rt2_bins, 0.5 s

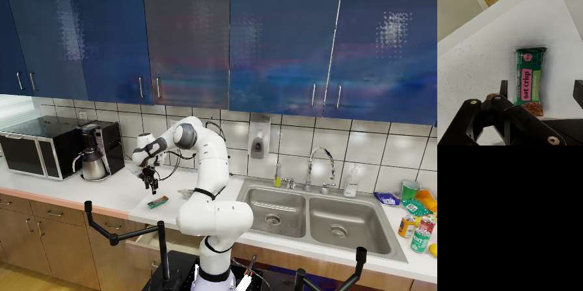R 455 523 290, 0 -1 -100, 52 86 -1, 74. Camera -700 -216 1102, 89 26 -37, 28 -96 0

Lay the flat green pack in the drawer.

0 129 126 90 128 128 128 36
